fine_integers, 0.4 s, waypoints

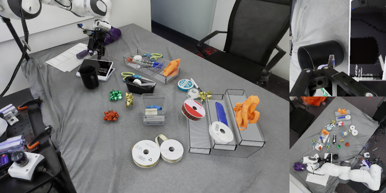R 539 211 75, -57 -43 -70, 56 42 -71, 84. Camera 274 -721 606, 39 63 -67, 82 -57 -5
53853,21125,7458,-11620,-23451,9828,8360

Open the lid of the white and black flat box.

53916,21727,6310,-11608,-23771,9549,8384
